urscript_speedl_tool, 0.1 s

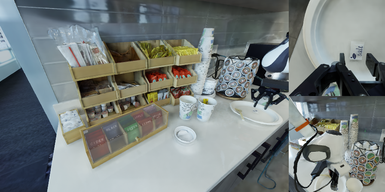R 653 375 552, 0 100 0, -81 0 59, 42. Camera 418, -1 47 88, 100 2 0

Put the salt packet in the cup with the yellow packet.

speedl(in_tool([0.009, 0.008, 0.021, -0.03, 0.00, -0.07]), a=5)
rq_move(136)
